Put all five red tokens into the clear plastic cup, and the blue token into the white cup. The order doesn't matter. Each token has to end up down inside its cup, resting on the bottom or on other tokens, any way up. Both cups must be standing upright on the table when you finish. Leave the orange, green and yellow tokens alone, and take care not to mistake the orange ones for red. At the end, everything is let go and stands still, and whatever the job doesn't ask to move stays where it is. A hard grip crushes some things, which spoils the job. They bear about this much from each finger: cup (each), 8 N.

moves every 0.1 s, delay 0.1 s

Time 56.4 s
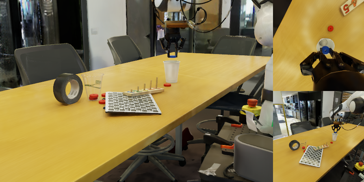C513 R547548666501600499401501486037e588450558

R497518500
R498522502
R498526504
R497528505
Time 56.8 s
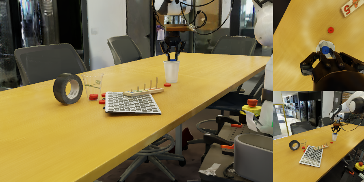C513 R547553664501600498401501486037e588450558

R496527507
R495524508
R495517508
R495512508
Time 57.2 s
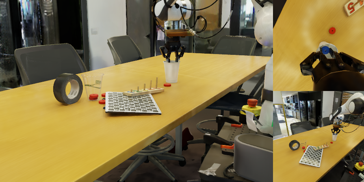C513 R547559663501600498401501486037e587451558

R495507509503500501514
R495506509503500501505
R495506508503500501505
R495506508
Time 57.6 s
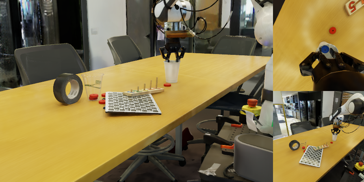C513 R547560663501600499401501486041e587451559

R496506506
R497505504
R498503503
R499500502
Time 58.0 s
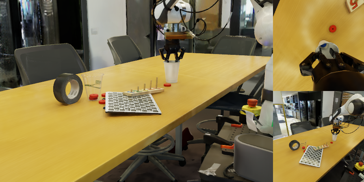C513 R546561665501600501401501486041e587452559

hold
R500498501
R501484501
R501470501
R500457497
R500448490
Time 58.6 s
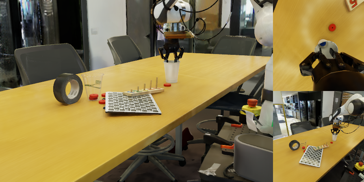C513 R545559666500600502401500486041e586451559

R497459474
R496472462
R495491452498501498516
R497504446498501497516
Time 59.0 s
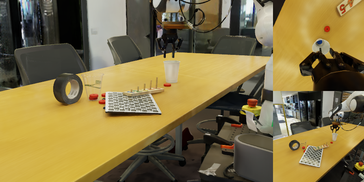C513 R541548663498600503401498486042e588447554

R500515448498500497514
R501521452500500497500
R504527459
R504532464
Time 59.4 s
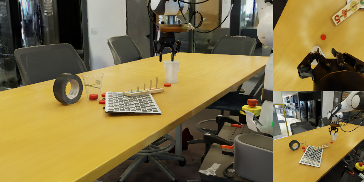C513 R538553650498600500401498486058e588443549

R505536472
R505538477
R505537484
R504535490
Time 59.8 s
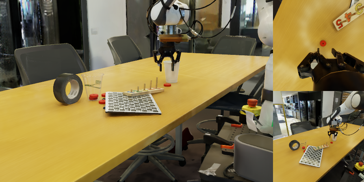C513 R537564643499600500401499486058e587443548

R503531494
R502521497
R501517498
R500514498
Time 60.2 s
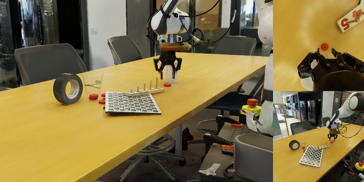C513 R538573641500600501401501486058e585445550

R500513497
R500513497
R500513497
R500512497
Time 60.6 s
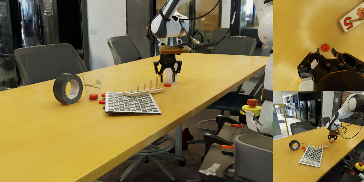C513 R538576641501600501401501486058e583447551

R499512497
R499511497
R500508497
R500505497
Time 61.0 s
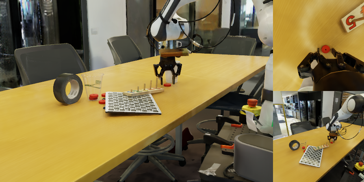C513 R538579641501600502401501486058e582448552

R500502497
R500501497
R500501497
R500500498
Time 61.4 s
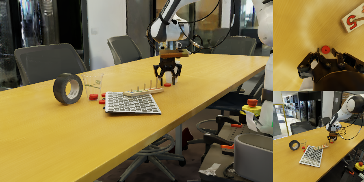C513 R538580641501600501401501486058e582448552

R501500498
hold
R501499498
R500499498
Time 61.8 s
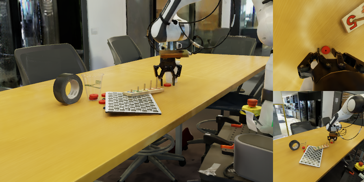C513 R538581641500600501401500486058e583448552

R500498499
R500498499
R501498500
R501498500
R501498499
R501498499
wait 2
